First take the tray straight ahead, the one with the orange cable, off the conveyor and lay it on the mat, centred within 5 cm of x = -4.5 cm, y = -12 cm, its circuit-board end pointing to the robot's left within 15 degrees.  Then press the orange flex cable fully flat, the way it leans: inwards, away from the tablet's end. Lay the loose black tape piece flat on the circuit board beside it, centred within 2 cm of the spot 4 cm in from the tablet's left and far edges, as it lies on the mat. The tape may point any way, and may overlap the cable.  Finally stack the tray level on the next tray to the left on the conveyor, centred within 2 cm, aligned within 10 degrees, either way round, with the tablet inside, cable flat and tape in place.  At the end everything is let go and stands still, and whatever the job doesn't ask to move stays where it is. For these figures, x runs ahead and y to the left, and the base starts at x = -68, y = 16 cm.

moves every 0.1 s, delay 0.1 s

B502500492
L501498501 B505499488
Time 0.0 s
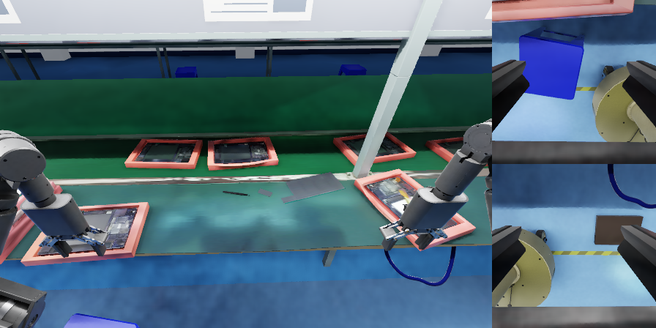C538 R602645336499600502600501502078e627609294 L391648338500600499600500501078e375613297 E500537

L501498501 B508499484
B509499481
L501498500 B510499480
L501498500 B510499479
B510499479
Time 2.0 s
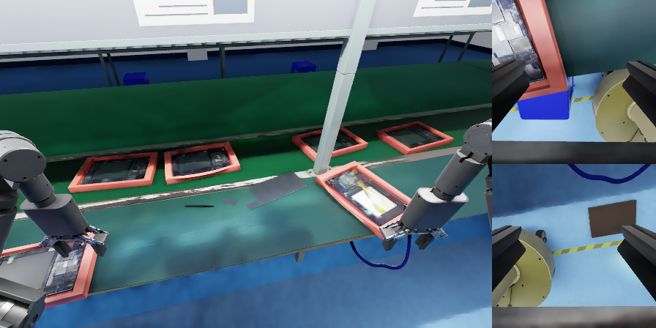C538 R607645336499600502600501503078e632609295 L397647336500600499600500502078e380613294 E500537

B510499480
B510499480
B510499479
B510499479
B511499479
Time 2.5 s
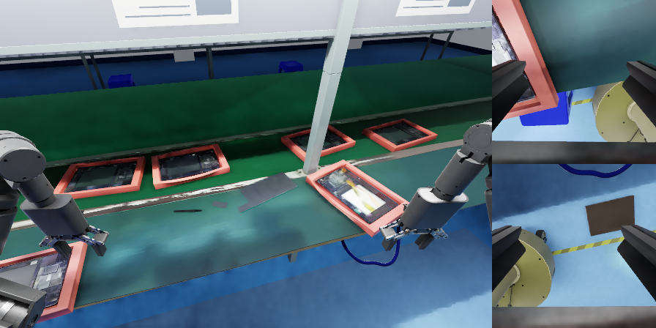C538 R606644336499600502600501504078e632608295 L395647334500600499600500503078e379613292 E500537

B511499479
B511499480
B510499480
B510499480
B510499479
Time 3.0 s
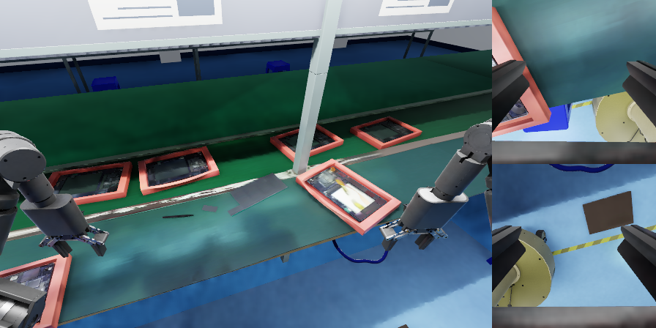C538 R607645342499600502600501504078e633609300 L397648340500600499600500503078e381614298 E500537

B510499479
B510499479
B510499479
B510499480
B510499480
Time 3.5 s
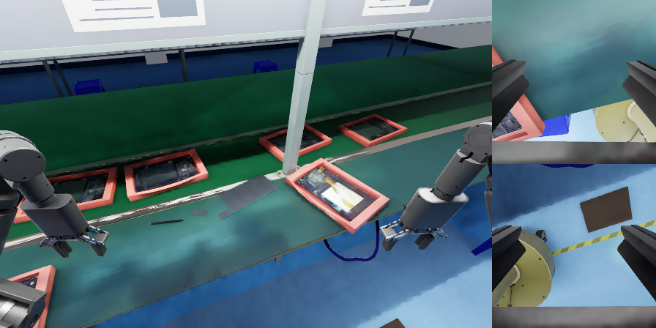C539 R603644336499600502600501503078e628608295 L393647336500600499600500502078e376612294 E500537

B510499479
B510499479
B510499479
B510499479
B510499480
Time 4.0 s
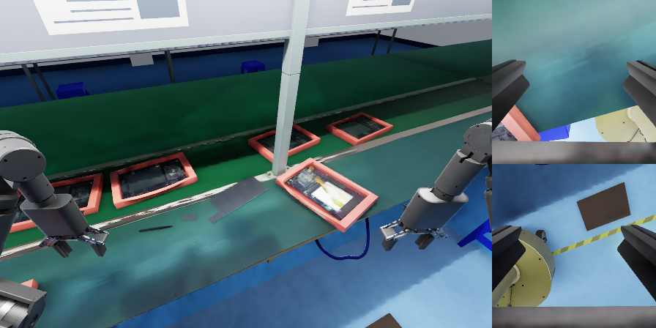C538 R605640341499600502600501504078e631604300 L395643340500600499600500502078e379609298 E500537

B510499480
B511499479
B511499479
B511499479
B510499479
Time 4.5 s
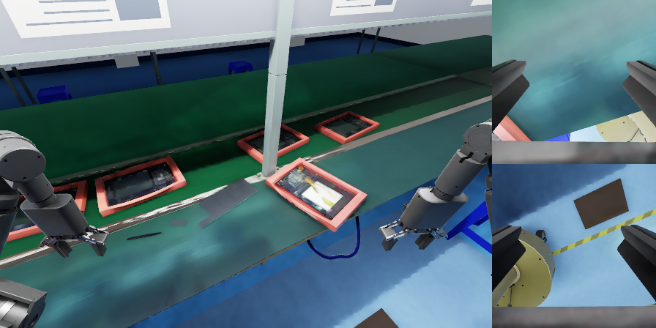C538 R601642338499600502600501504078e627606296 L391645336500600499600500503078e375610294 E500537

B510499480
B510499480
B510499480
B510499479
B510499479
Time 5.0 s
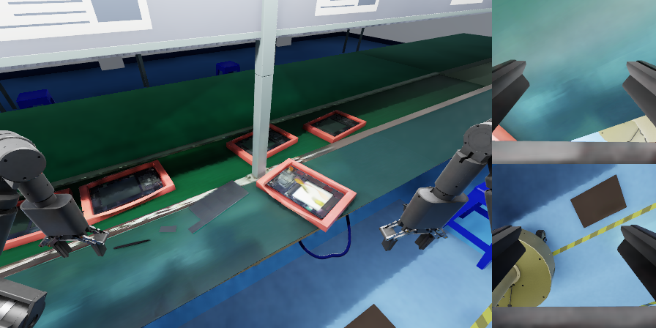C538 R603644340499600502600501504078e629608298 L393647338500600499600500503078e377613296 E500537

B510499479
B510499479
B510500479
B510500480
B511500480
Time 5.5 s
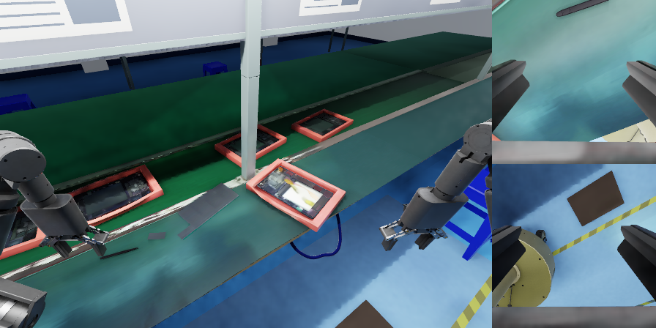C538 R607644337499600502600501504078e633608296 L397647336500600499600500502078e380613295 E500537

B511499480
B511499479
B510499479
B510499479
B510499479
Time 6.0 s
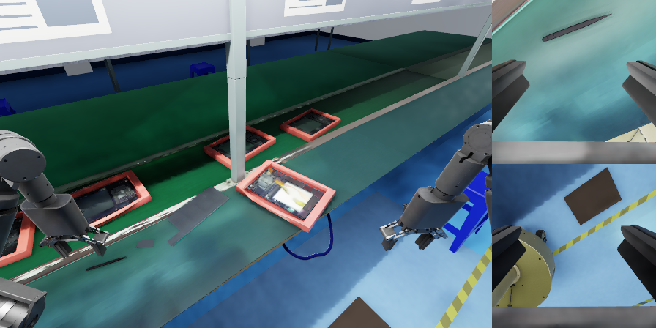C538 R604644338499600502600501504078e630608297 L394647336500600499600500503078e378612294 E500537

B510499480
B510500479
B510500480
B510500479
B511499479
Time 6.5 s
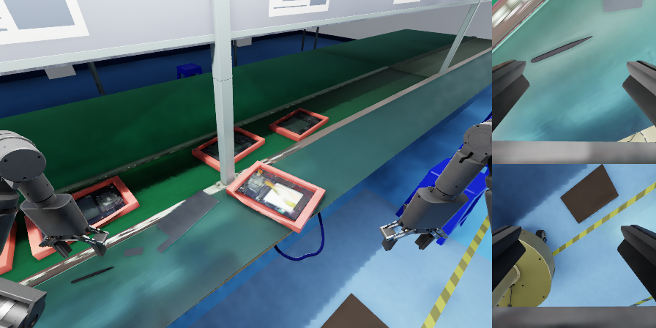C538 R600644341499600502600501505078e626609300 L389647336500600499600500504078e374613294 E500537

B511499479
B511499479
B510499479
B510499480
B510500480
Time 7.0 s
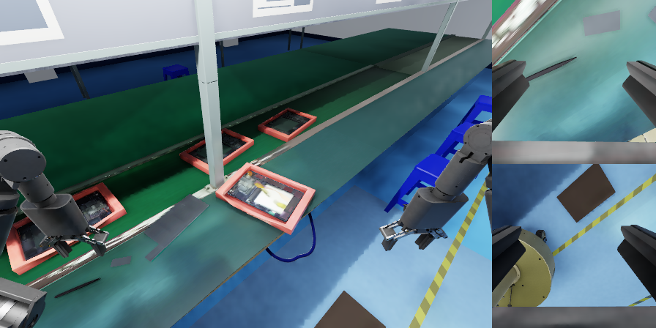C539 R601647336499600502600501504078e627611294 L391650334500600499600500503078e375616292 E500537

B510500480
B510500479
B510499479
B510499479
B511499479
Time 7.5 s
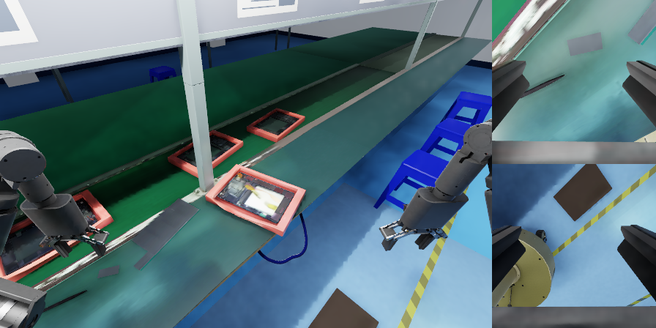C538 R604644338499600502600501504078e630608297 L394647336500600499600500503078e378613294 E500537

B511500479
B511500480
B508500485
B505500491
hold
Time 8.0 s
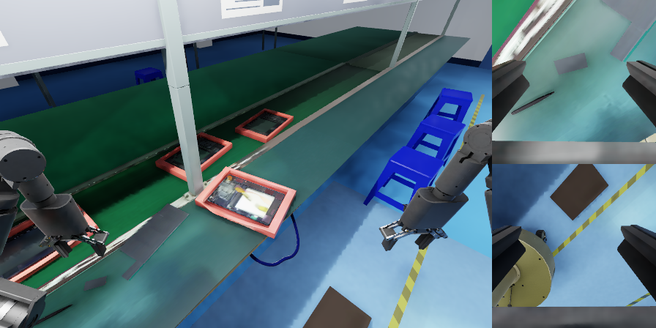C539 R605642339499600502600501503078e630607298 L395645339500600499600500502078e378611297 E500537

hold
hold
hold
hold
E730548
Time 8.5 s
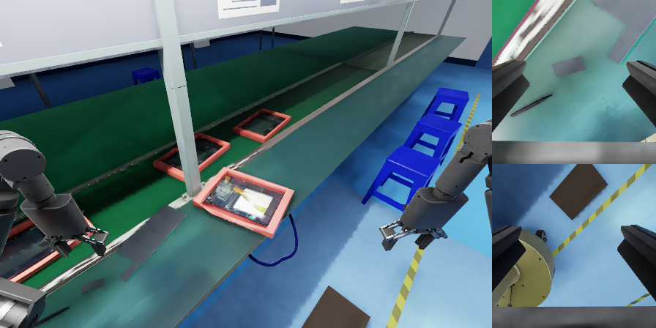C539 R604642339499600502600501504078e630607298 L394645338500600499600500502078e378611296 E504538

E730548
E683517
E612501
E540500
E507500
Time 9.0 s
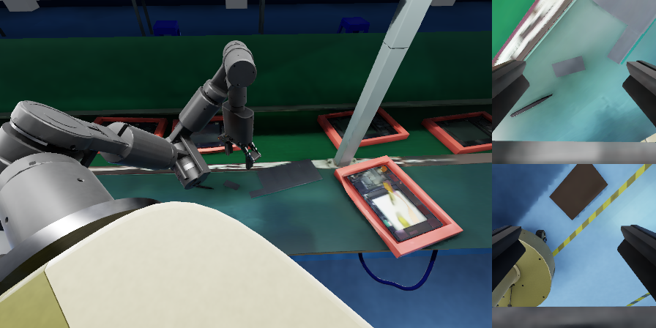C548 R646641235501600503574501433078e635605187 L495644381500600499573500432078e454610363 E545547

hold
hold
L499500505500498500500e499499501
L496500518501494500500e496497504
L490499536502489499500e493493508
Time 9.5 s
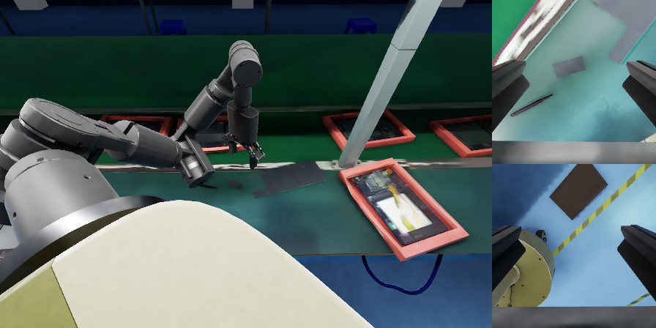C548 R646641231501600503572501431078e634605184 L498644383500600499573500431078e456609365 E546547

L481498552502483499500e489490511
L471497564502479499500e487486514
L460497571503477499500e485484515
L448497572503475500500e483483515
L436499568502475500500e481481515
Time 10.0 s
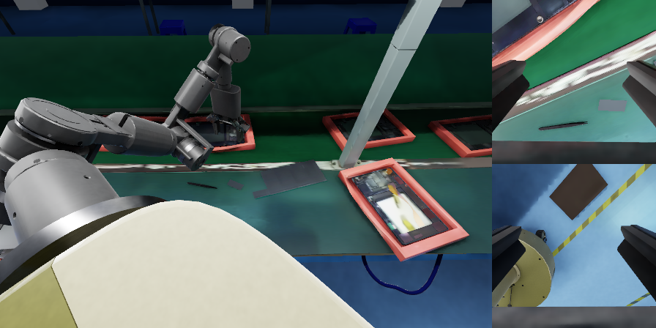C548 R646641231501600503572501431078e634605184 L482643414500600504592501461078e450603371 E546547

L428501561501477500500e481481514
L424504549500479500500e481481513
L425507536499481500500e481483511
L431510524498484500500e483484509
L442511514498488499500e486486507
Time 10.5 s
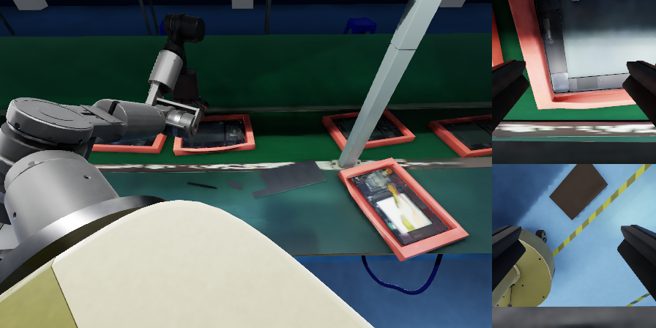C548 R646641231501600503572501431078e634605184 L443646441498600503600502500078e440594377 E546547

L454510507497491499500e488488505
L468508503498494499500e491490504
L483505501499497499500e495496502
L494502500e498498501
hold
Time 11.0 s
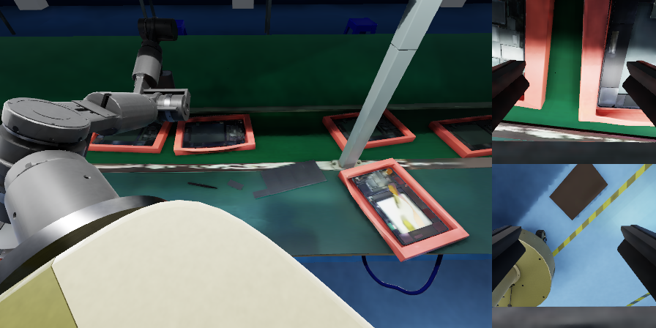C548 R646641231501600503572501431078e634605184 L424650443499600500599501512078e435589379 E546547

hold
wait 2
L505512501e503505498
L516536502500502500500e508515493
L518541501e509517491
L509521499e504509495
